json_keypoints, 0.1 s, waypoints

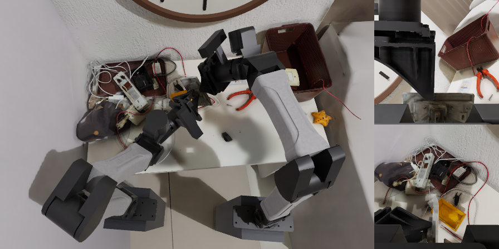R 366 -3 217, 26 69 -68, 86 -49 -16, 26. L 357 33 179, 76 -65 0, -47 -54 -70, 23. Camera -25 31 855, 38 2 -93, 7 -100 1
{"right": {"points": [334.4, -85.3, 297.7, 346.2, 8.5, 220.3, 385.9, -13.9, 212.9]}, "left": {"points": [266.2, 111.3, 179.3, 346.8, 21.2, 164.1, 367.1, 44.5, 194.1]}}

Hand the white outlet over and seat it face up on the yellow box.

{"right": {"points": [332.6, -86.1, 287.4, 342.9, 5.4, 207.1, 382.7, -18.0, 199.1]}, "left": {"points": [266.7, 111.3, 179.8, 352.5, 27.2, 171.9, 362.0, 38.0, 185.9]}}
